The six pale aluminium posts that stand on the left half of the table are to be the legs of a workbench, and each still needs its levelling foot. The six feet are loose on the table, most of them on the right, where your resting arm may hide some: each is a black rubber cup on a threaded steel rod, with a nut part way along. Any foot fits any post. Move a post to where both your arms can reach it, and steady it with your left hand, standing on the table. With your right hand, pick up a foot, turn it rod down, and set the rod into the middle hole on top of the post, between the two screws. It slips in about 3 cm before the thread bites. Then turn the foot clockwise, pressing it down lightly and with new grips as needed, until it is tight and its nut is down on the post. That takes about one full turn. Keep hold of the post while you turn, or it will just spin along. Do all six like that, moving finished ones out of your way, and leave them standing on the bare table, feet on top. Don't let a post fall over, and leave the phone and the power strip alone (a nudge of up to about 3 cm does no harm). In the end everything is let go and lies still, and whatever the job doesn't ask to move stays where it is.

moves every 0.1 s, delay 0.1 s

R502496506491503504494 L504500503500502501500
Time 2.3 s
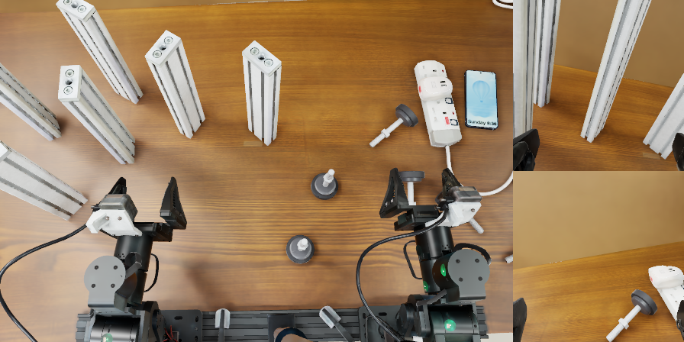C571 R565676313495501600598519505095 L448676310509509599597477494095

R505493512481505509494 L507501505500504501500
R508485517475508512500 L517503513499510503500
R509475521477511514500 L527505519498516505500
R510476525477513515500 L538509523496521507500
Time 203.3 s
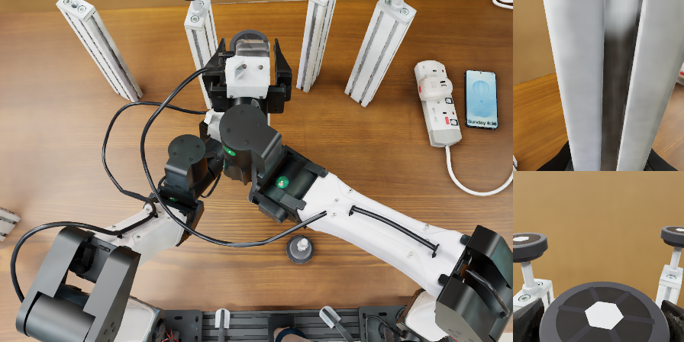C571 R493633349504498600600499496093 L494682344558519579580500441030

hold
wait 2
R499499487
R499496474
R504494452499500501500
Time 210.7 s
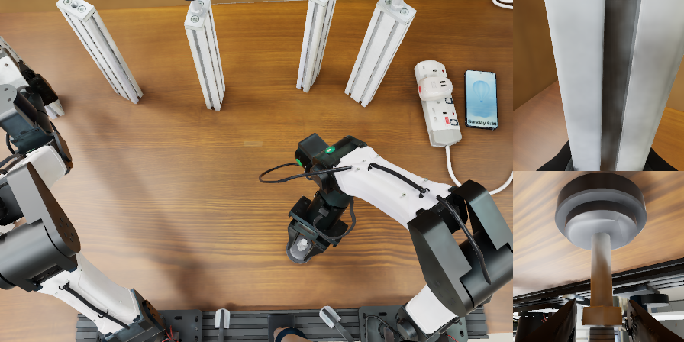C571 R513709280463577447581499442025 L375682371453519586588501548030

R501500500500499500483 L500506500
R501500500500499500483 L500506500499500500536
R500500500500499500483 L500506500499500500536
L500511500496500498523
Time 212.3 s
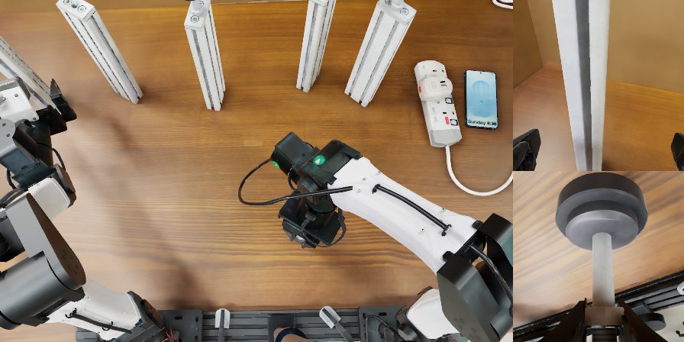C571 R514704286488596476584497446018 L387682359477520595597500524093

R507499543537506478490 L557497503501540500500
R507498544537506478490 L555495507502541501500
R506498545538505478490 L550491512503540501500
R506501546538505478490 L542491517504538501500
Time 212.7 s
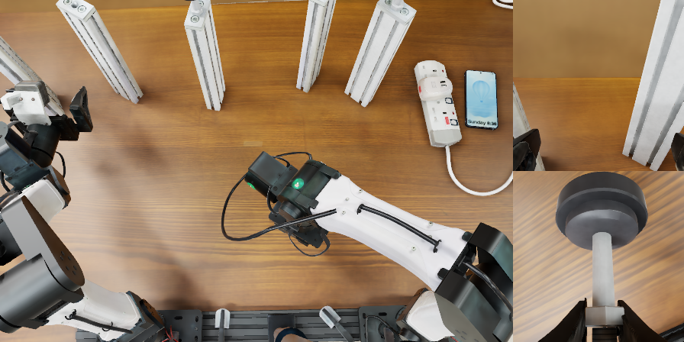C571 R515705293506600504584497446018 L401683360510522597600498491093

R507504546538505478490 L538497518503536501500
R508504545539505478490 L531499514502529501500
R509504544540505477490 L525497510503523501500
R510505542540505477490 L518496505504515501500
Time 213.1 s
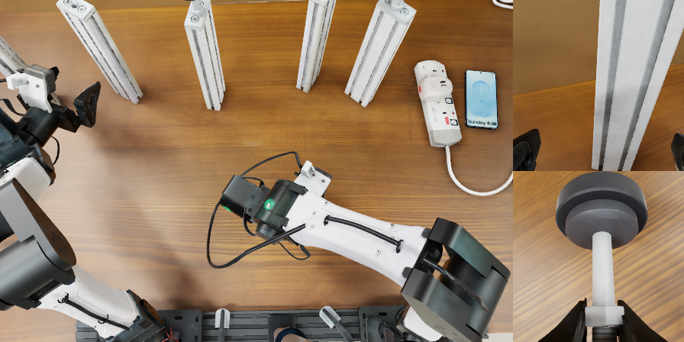C571 R515710303529588538584496445018 L408682365540521589591497460093

R511506541540504477490 L514498504503510501500
R509507536535503481490 L512500502501506500500
R507508530530502485490 L509501503501505500500
R505509523523501490490 L509501503500504499500
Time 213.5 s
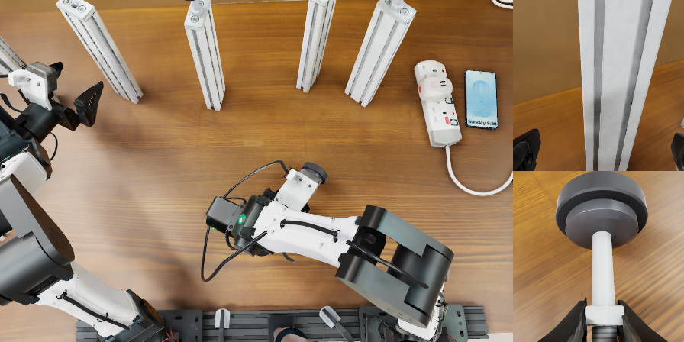C571 R517716312545567559582495443018 L410681365545519587589499455093

R504511517517501494490 L508501503500504499500
R504512512513501496490 L506501503
R506515508510500496490 L504501502
R506510506508500496490 L502501501
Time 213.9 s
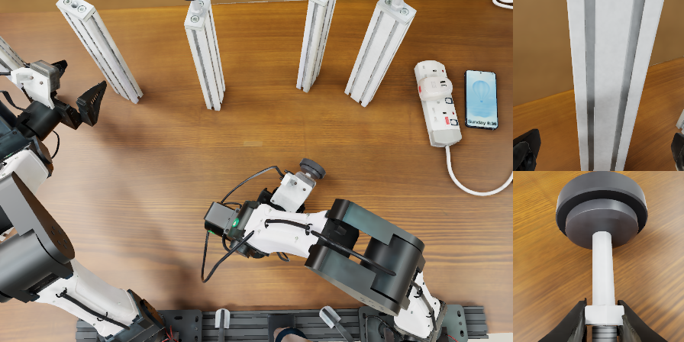C571 R516721314546561564582499442018 L411681365547519586588499452093

R507504505506500495490
R505499505506500496533
R504498506507500497533
R504498506507500497523
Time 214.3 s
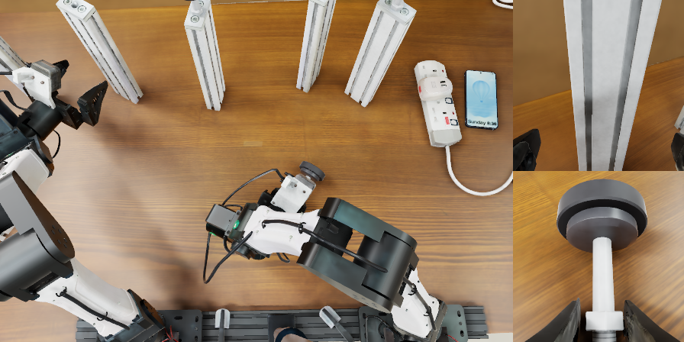C571 R517723315547560565582499442038 L412681366548519586587499451093

R504499504506500497500
R504501503504500497500
R503501501
R502501500
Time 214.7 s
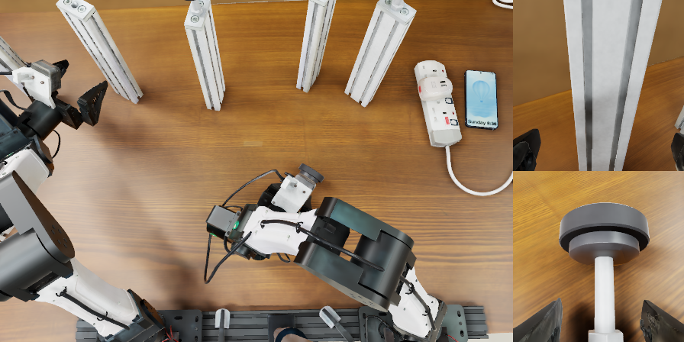C571 R518722316548555568582499442050 L412681366548519586587499451093

hold
hold
hold
hold
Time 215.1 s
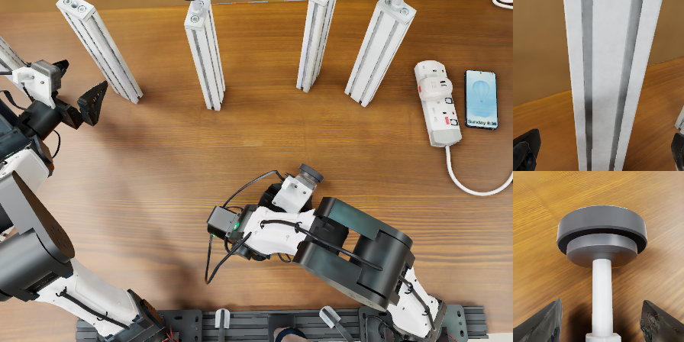C571 R518722316549554569582499442050 L412681366548519586587499451093

R502497503493500505539 L506500510
R504493506487500509539 L512500520
R506487508480500513517 L516501529
R504483511477500516500 L515500532
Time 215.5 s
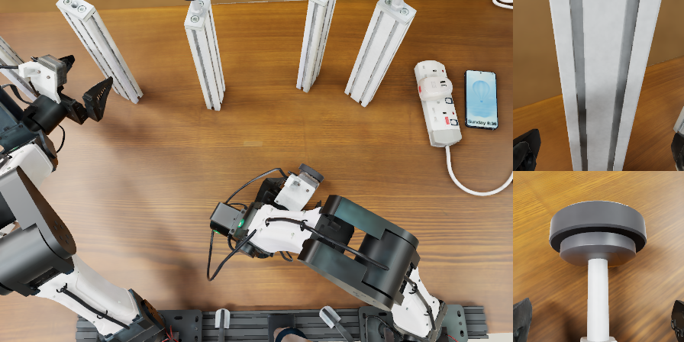C571 R520722317547562563581500441088 L417681371551518584586499448093

R502487510474498518500 L512500533500496500500
R500493507473496518500 L510499532500496500500
R498497507473495520500 L504500522499496500500
R494498508474495522500 L497499512499495500500
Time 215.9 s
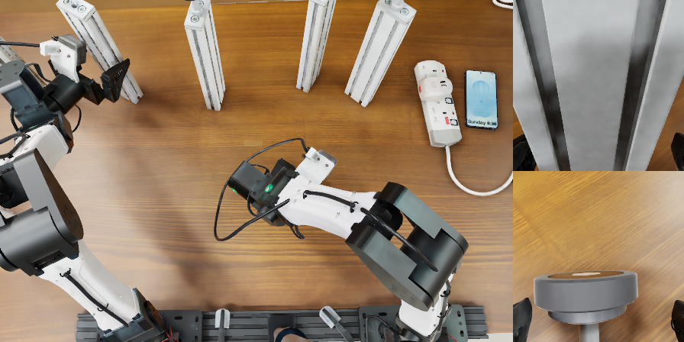C571 R524721320539579547579497438088 L422682379552518584585500447093

R491500511475495523500 L493499505499495500500
R489501512476495524500 L493500503499496499500
R487498508483495519500 L495501502499497499500
R485497504490494513500 L495501502500497499500
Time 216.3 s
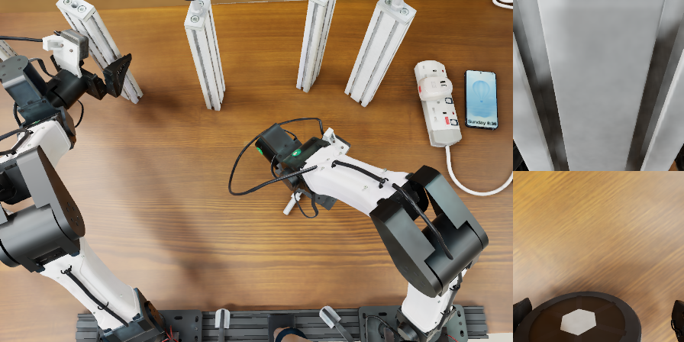C571 R527723323524594525578497438088 L422681381550519584586500449093

R486497501494495508500 L495500501
R488495502497496506500 L496500501
R490494504498497505500 L498500500
R491493505499498505500
